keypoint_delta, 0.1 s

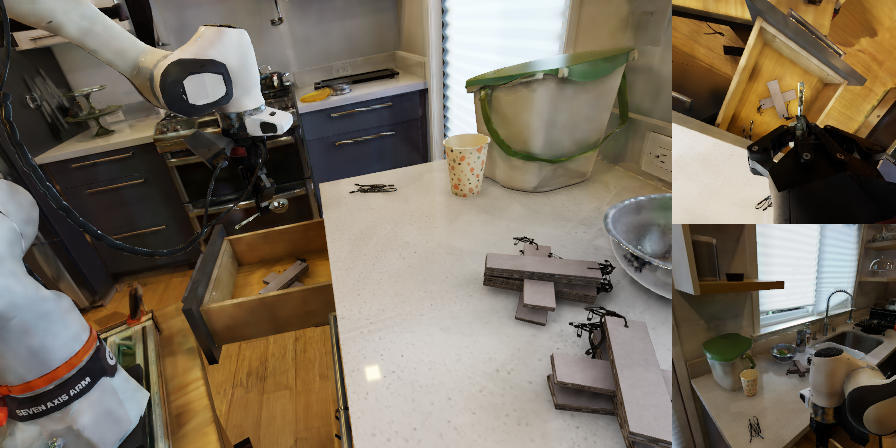R -213 329 688, -8 100 4, -56 -8 82, 7. Camera 369, -8 49 87, 99 17 0

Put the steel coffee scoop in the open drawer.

R467509515499500510502501495
